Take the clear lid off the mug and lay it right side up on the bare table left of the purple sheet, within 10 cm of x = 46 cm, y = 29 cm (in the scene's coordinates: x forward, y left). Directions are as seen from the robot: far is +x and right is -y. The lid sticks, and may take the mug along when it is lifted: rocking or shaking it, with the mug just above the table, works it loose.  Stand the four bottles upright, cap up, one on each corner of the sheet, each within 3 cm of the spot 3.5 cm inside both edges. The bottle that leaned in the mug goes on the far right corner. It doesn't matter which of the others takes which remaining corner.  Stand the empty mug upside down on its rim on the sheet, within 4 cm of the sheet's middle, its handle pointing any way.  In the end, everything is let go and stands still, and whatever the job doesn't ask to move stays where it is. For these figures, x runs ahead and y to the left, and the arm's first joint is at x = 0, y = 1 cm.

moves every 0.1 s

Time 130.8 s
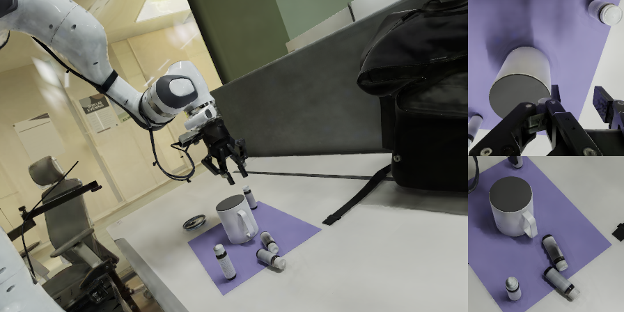C512 R480560447508599487586500551042e402421398

R498497457517499510500
R499498459517499510500
R500500460517499510500
R501501460517499510500
R502502462517499509500
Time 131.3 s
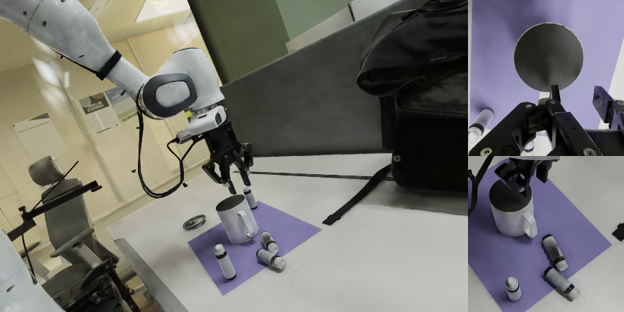C512 R480560430496600505586501551042e403418388

R504503462517499509500
R504505463517499510500
R503505465517498511500
R504508467518498511500
R507511468519498512500
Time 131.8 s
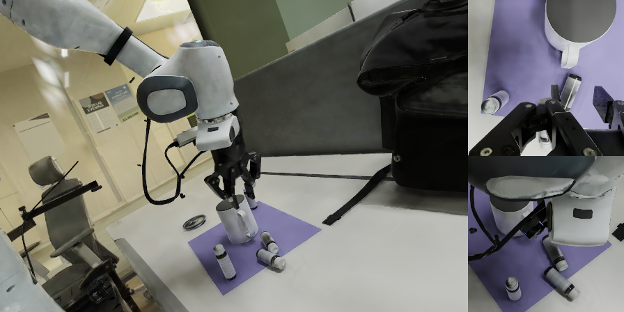C512 R481562410485596525586500551042e406418378

R510513471519499512500
R514517472520499512500
R516520472520499511500
R517521472520499511500
R516516484515499508500
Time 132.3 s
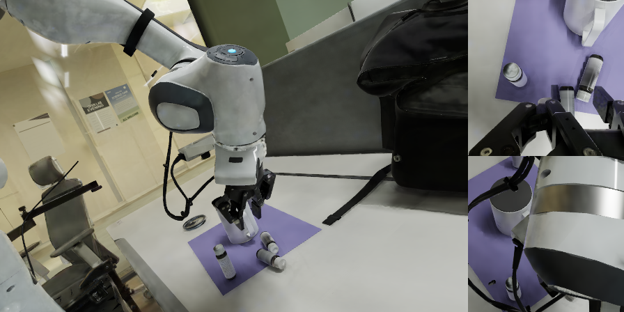C512 R481567395473586543586501552042e416424368

R516517488514500508500
R514517494513500507500
R514517495513500507500
R513516494512500506500
R513514494511500505500
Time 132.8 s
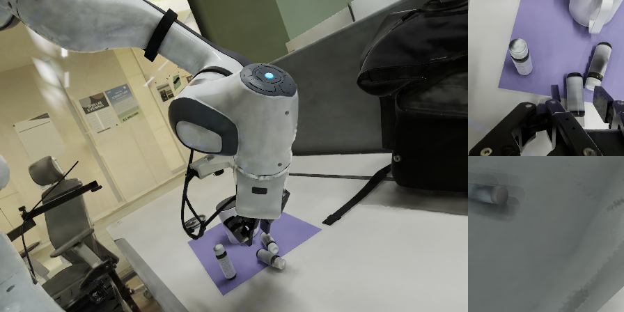C512 R482573389467579551585501552042e423431362

R513512496510500505500
R512510499509500504500
R512509501509500504500
R511509502508500504500
R510509502508500504500
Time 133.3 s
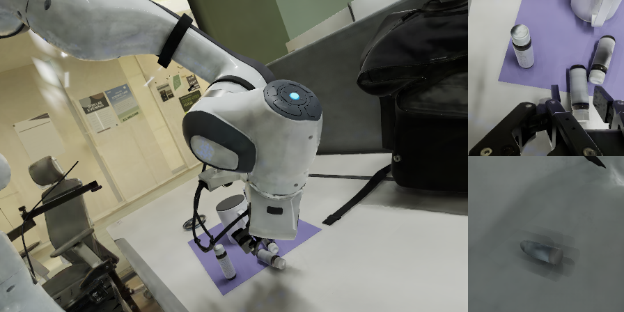C512 R483576386464575556585501553042e428436358

R510509502508501503500
R509506502507501502500
R509504503506501502500
R509501504505500502500
R509499505504500502500
